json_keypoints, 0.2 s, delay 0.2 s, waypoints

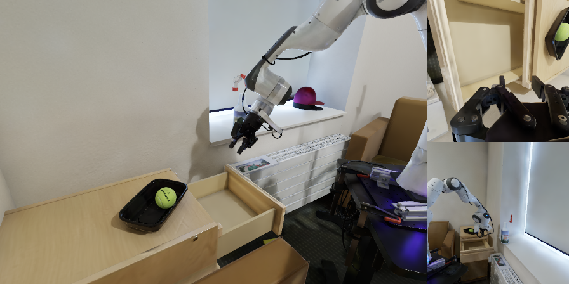R 637 -70 99, 43 49 -76, 55 52 65, 52. Camera 509 762 486, 24 -89 -39, -97 -26 0
{"arm": {"points": [585.6, -129.1, 190.5, 616.9, -88.7, 76.2, 656.6, -51.4, 122.7]}}

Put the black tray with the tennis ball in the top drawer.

{"arm": {"points": [657.5, -20.3, 227.7, 668.1, -1.8, 106.1, 711.5, 29.5, 128.5]}}
